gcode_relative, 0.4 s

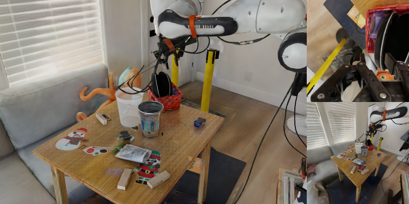R 629 -217 205, -4 -35 -94, 74 62 -26, 41. Camera 257 794 620, 36 -79 -49, -91 -42 0

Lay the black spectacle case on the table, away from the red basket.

G91 G1 X12.2 Y-2.6 Z0.0 A-0.4 B-1.0 C-1.7 S41.0
